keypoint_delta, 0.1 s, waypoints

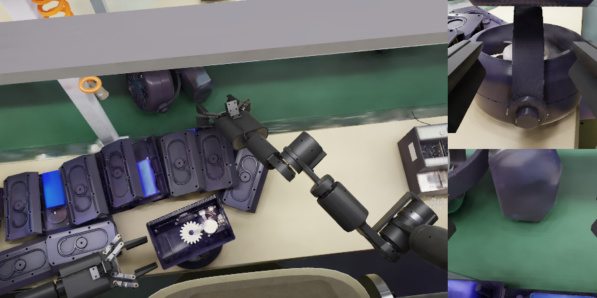R -28 1127 522, -46 52 72, 89 23 40, 78. L -181 1127 123, 90 18 39, 40 1 -92, 54. Camera 1232, 0 95 33, 100 0 0

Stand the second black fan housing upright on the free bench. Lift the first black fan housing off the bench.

R485523536500508494501506495 L542501515496500507503501491
